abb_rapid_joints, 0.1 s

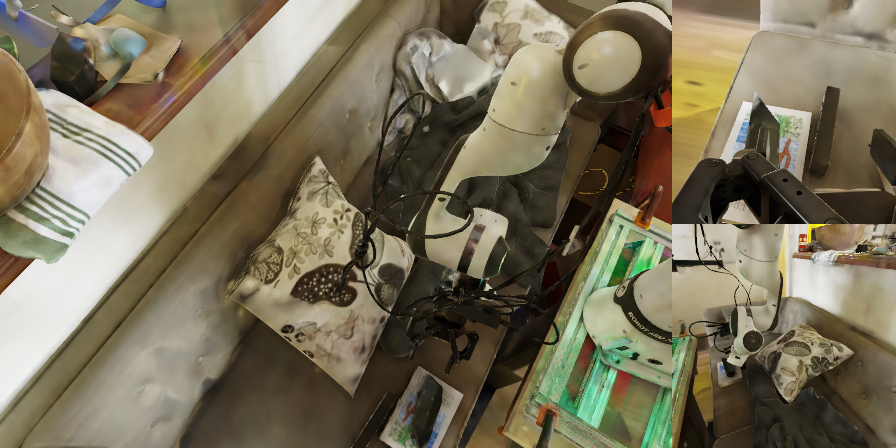R joints -26 55 31 -141 82 150 -13, 263 252 198, -15 83 -53, 98 21 6, 75. Camera 340 496 1188, 25 -37 -89, -83 -55 0
MoveAbsJ [-25.5,55.2,31.0,-140.9,82.5,149.6,-12.6], vmax, fine, tool0;
g_MoveTo 75.3;

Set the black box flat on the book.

MoveAbsJ [-25.5,55.6,31.0,-140.7,83.0,149.6,-13.0], vmax, fine, tool0;
g_MoveTo 74.9;
